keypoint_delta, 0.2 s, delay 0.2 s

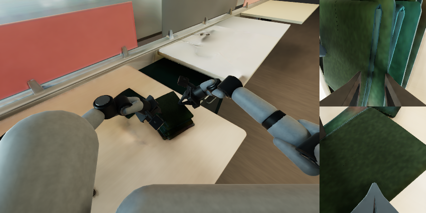R 90 474 505, -68 71 16, 23 -1 97, 0. L -18 479 437, 53 78 32, -66 62 -41, 29. Base. Camera 546, -2 70 71, 100 2 0

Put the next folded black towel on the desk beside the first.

R499500500500500500500500500 L499504501518481512479518488 B500500500
